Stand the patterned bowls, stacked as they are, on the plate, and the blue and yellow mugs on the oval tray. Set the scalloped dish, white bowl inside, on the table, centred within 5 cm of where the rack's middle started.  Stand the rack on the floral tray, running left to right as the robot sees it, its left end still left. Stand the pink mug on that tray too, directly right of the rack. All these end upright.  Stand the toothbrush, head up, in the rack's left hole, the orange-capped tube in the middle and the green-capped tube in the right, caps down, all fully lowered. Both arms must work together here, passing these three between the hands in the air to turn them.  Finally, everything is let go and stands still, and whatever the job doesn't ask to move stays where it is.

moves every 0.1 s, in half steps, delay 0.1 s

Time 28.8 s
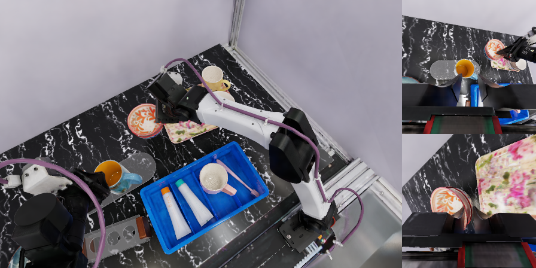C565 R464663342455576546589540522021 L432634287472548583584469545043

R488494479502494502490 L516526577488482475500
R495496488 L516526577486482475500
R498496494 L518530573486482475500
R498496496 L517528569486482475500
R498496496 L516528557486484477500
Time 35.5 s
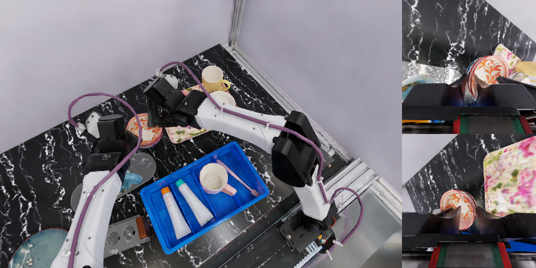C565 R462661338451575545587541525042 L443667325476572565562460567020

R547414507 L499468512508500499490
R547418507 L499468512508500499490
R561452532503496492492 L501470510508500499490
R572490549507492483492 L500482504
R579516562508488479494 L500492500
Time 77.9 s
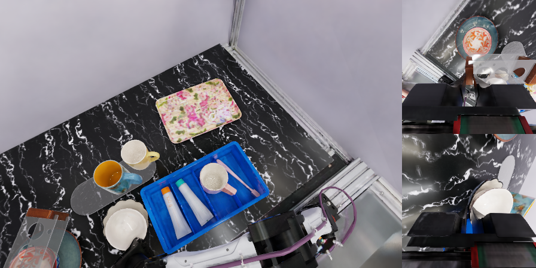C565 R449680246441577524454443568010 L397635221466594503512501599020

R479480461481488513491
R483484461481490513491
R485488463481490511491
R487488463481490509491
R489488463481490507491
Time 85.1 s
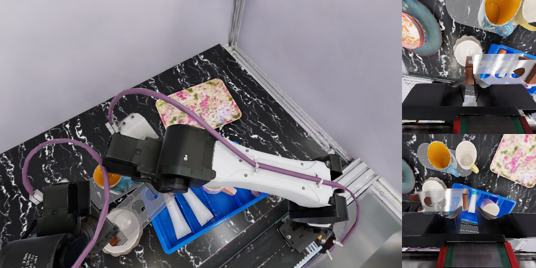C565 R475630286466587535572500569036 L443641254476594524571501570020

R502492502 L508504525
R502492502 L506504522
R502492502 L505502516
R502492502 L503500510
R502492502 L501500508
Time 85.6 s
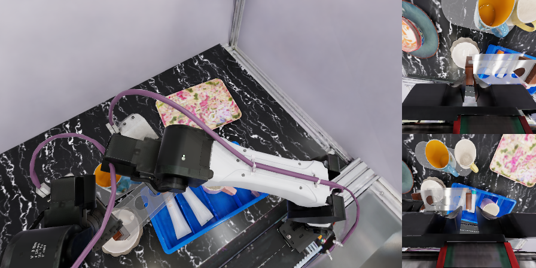C565 R475630286467588535572499569036 L445642257476594524572500569020

R500492502 L500500506
R500492502 L500500506
R500492502 L500500506
R500492502 L500500504
R500492502
R500492502
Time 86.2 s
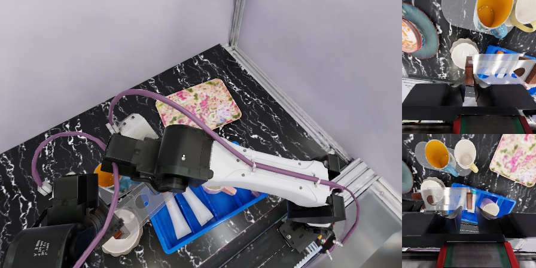C565 R475630286467587536573499569036 L445642257475594525573501569020

R500494500
R500494500
R500494500
R500494500
R502496500
hold
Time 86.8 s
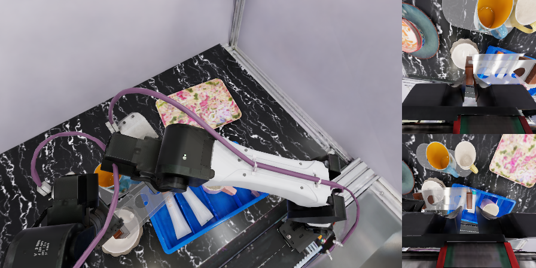C565 R474630286466587536573500569036 L445642257475594525572501569020

hold
hold
R502506500
R500508500
R500508500
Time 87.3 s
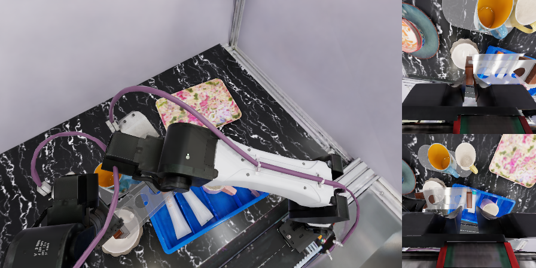C565 R475628286466587536573500569036 L445642257475594525572501569020

R500508500
R500508498
R500508498
R500504498
R498504500
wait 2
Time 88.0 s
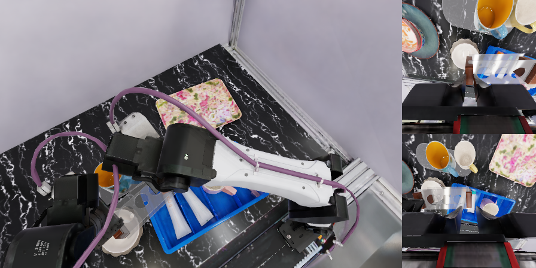C565 R475629286467587536573499569036 L445642257475594525572501569020

R496520502500498502500
R494538504
R494542504502498506500
R484526505503498512500
R478510506503498516500
R476502506503498516500
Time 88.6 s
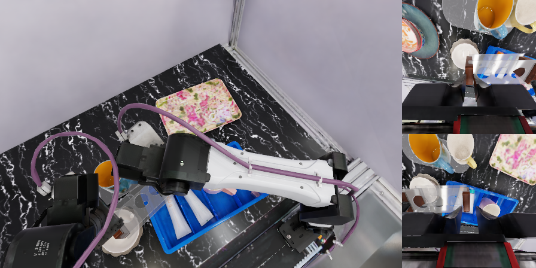C565 R477639286470589536573497569036 L445642257475594525572501569020

R478504506503498512500
R484506503503498510500
R486508503503498508500
R490506503501498508500
R490504503501498508500
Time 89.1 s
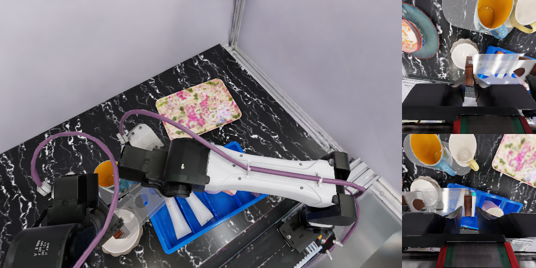C565 R476642287468587536572498569036 L445642257475594525572501569020

R490496503501498508500
R490494503500498506500
R490496503
R492496501
R492496501
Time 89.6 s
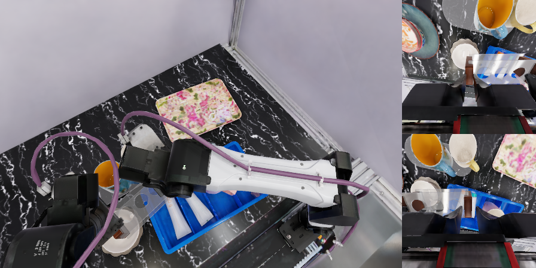C565 R475643287466587536572499569036 L444642257474593525572501569020

R494496500
R494496500500498504464
R496496500500498502464
R498498498500500502477
R500498500500500500481
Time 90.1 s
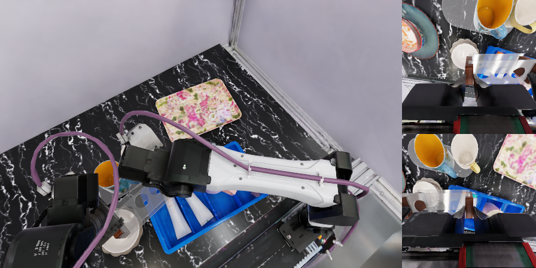C565 R474643287465586536572500569020 L445642258475593525572501569020

R500498500500500500481
R500498500500500500481
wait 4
L500500500500502500518
L500500500500502500518
L500500500500502500517
hold
L500504498
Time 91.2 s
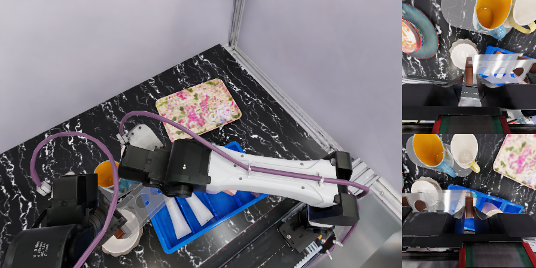C565 R475643287465586536571499570020 L445642258475593526572500569036

R496498500 L500504498
R496498500 L498504498
R496496500 L496478500
R496498500 L492454503
R496498500 L480428498
R496498500 L467426486494500498500
R496498500 L464456473484498497500
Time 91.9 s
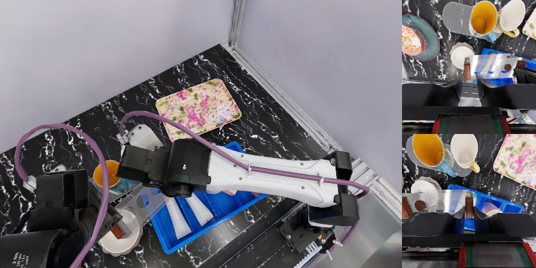C565 R475643287465586536571499570020 L444631260475591533574496568036

L453486457480498498500
L450506448478500498500
R505476520500502502490 L463516457480500498500
R515456539500506502490 L476514468486500497500
R517454539 L494512478488502497500
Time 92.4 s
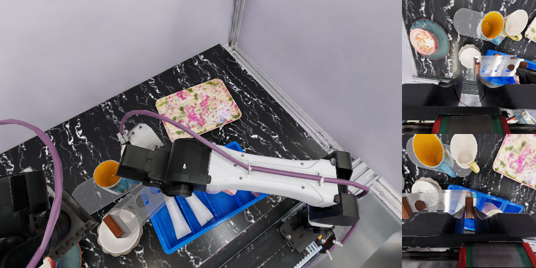C565 R475641288465586537572500569020 L435626256474592529572499569036

R526468552 L499512482490500497500
R536494555499500492490 L497512482490498497500
R545502567497498490490 L497512484492498497500
R538500553497496492490 L497510486492498499500
R538500555498496494490 L497510490494498498500
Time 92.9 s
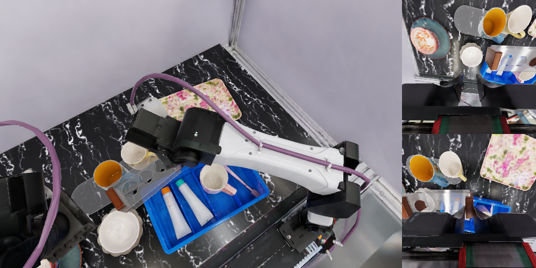C565 R479636302467585540578500563020 L435626255475593527573500568036

R538498551498494496490 L500506494
R540498557496494496490 L500506498
R533498544496492498490
R536498551498494498490
R532498554498492500490
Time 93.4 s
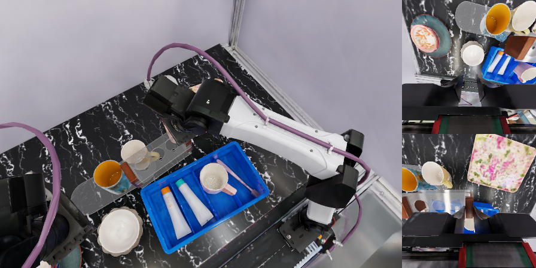C565 R486637316471586541581499559020 L435627253476594525573501568036

R533496562498492500490
R522496547498492502490
R522496554500494502490
R518496559500492502490
R517496569500492504490
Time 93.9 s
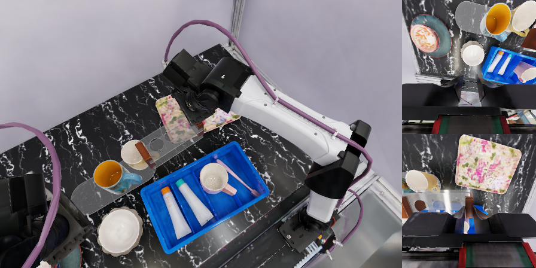C565 R495636329474587542583498556020 L435627253476594525573501568036

R508498558498492504490
R513510563498494500490
R513516563496492498490
R519516571496492498490
R514514551494492498490
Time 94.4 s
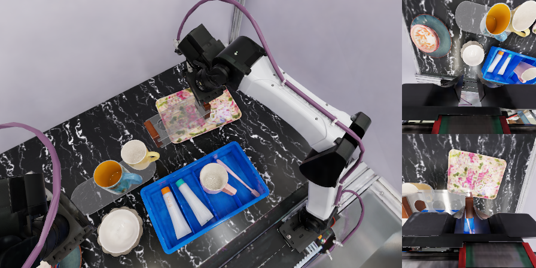C565 R500634343473585545584498554020 L435627253476594525573501568036

R522516554494494496490
R522516556494494496490
R525518566492494497490
R518522547492492497490
R519548541490494495490
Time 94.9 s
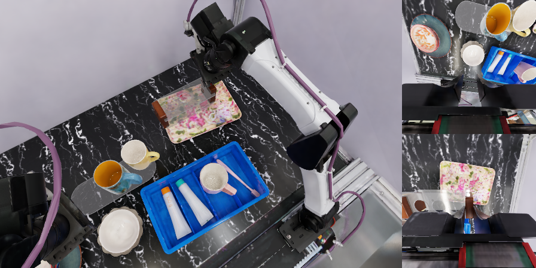C565 R506634359474584547586498551020 L435627254476594525573501568036

R518570529490494495490
R513584533490496497490
R502576524492494499490
R489576515496494500490
R483584511498494504490
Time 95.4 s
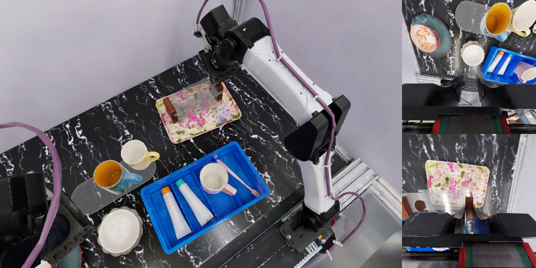C565 R512643366479587544588497548020 L435627254476594525573501568036

R482598503498496502490
R486568501500496506490
R481538507507496510490
R477518510511496513490
R478516506509496513490
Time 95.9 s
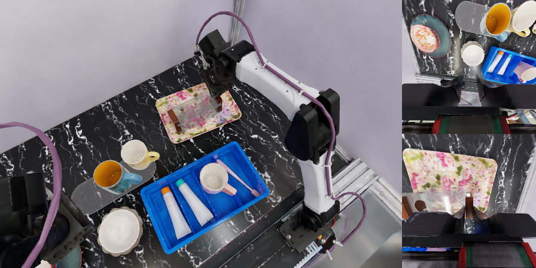C565 R512662366482590540588496548020 L435627254476594525573501568036

R484516499507498510490
R486504499505498510490
R484500499505496510490
R488498497505496508490
R489504493503496508490
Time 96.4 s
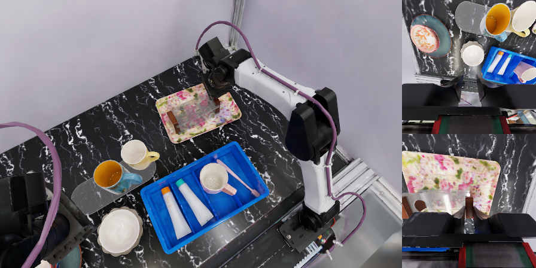C565 R511667367481589542588497547020 L435627254476594525573501568036

R491506491502496506490
R493508490502496506490
R493512490
R495510490
R497508490
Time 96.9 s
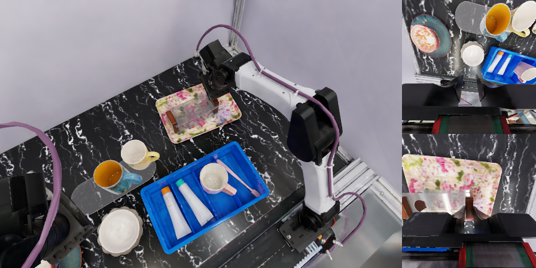C565 R510669368478587544588498547020 L435627254476594525573501568036

R499508490
R499508490
R499508488
R501506490
R501506490
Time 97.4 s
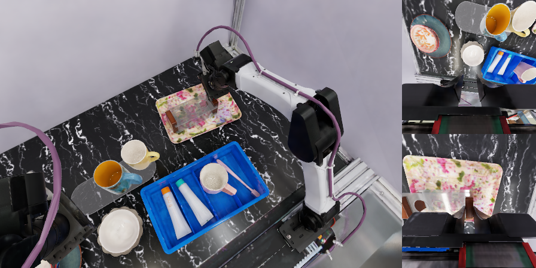C565 R510669368477586545588499547020 L435627254476594525573501568036

R501506490496496496490
R501506490496496496490
R501506490496498496490
R501506492
R501506492
R501506492
R501506492
R501506492
R501504492
R501504492
R502504494
